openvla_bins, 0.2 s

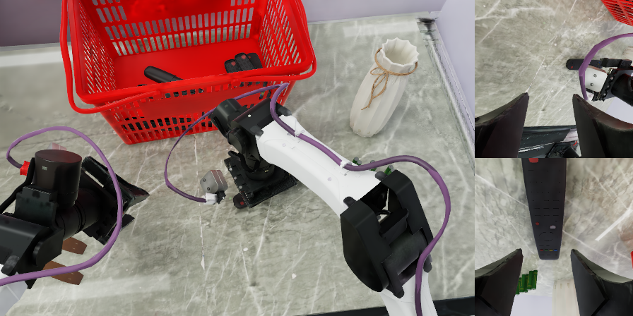R 76 39 890, 6 42 90, -45 -80 40, 56. L -179 79 744, 24 -18 96, 59 -76 -29, 54. Camera 870, 0 -44 -90

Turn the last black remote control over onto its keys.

128 128 129 128 128 128 154 128 128 128 128 128 128 149
